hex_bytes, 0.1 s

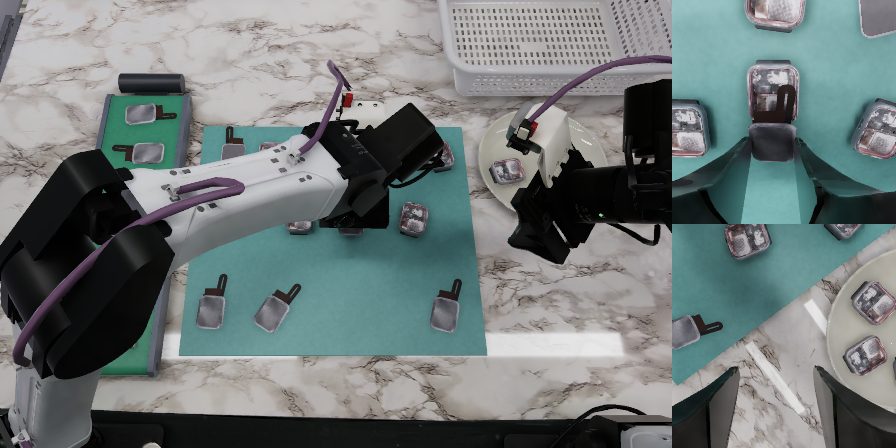R 238 593 266, -53 78 35, 57 2 82, 59. L 28 670 309, 0 88 47, 100 0 0, 34. Camera 704, 1 92 40, 100 -1 0

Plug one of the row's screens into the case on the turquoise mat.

8008008008008008005307EC7FA81C800800800BC8
